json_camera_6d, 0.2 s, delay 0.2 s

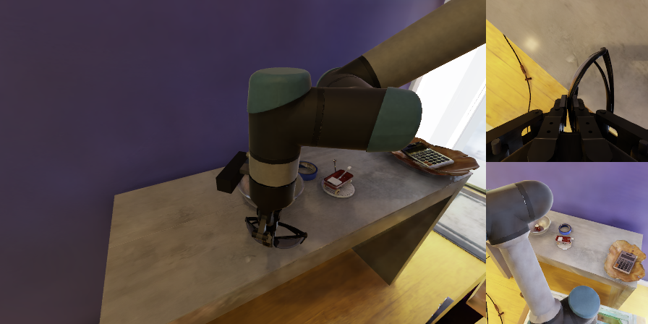R 51 148 406, 3 85 53, 39 -50 78, 6. Camera 452, -2 -84 -54
{"arm": {"position": [0.051, 0.148, 0.406], "rotation": [-0.921, -0.184, 0.342, 0.387, -0.498, 0.776], "gripper": 0.006}}

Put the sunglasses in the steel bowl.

{"arm": {"position": [0.057, 0.079, 0.448], "rotation": [-0.922, -0.189, 0.339, 0.387, -0.497, 0.776], "gripper": 0.000}}
